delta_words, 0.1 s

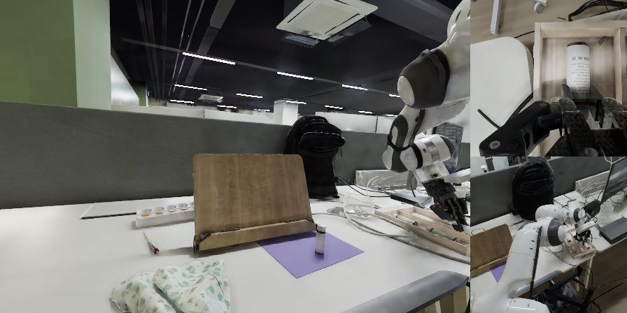R 788 262 615, 29 88 -37, -95 21 -23, 23. Camera 305, 0 10 100, 100 -5 0

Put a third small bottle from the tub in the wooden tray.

R down 4 away 1 tipnear 1 cw 1 close 23
